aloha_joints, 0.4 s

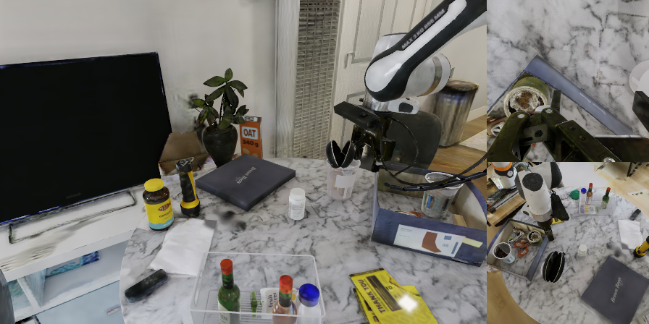R joints -1 18 -16 -122 11 141 94, 560 -161 211, 3 3 -100, 88 -48 1, 75. Camera 280 603 606, 64 -62 -45, -71 -71 -3
[-0.014, 0.307, -0.281, -2.124, 0.188, 2.459, 1.641, 0.85]

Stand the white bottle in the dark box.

[0.096, 0.521, -0.282, -1.718, 0.170, 2.231, 2.016, 0.84]
